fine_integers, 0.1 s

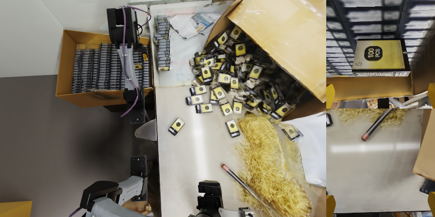R 278 -233 316, 46 0 -89, 0 -100 -1, 93. L -4 488 -2, 0 -50 -86, 100 0 0, 93. Camera 130 -54 837, 2 25 -97, 100 -6 0
27771,-23290,31561,-30472,69,-7443,9300,-382,48805,-232,19225,19258,-5187,9262

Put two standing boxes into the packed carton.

27764,-23287,31569,-30471,67,-7444,9300,2454,46613,6871,20569,20857,-2540,9300
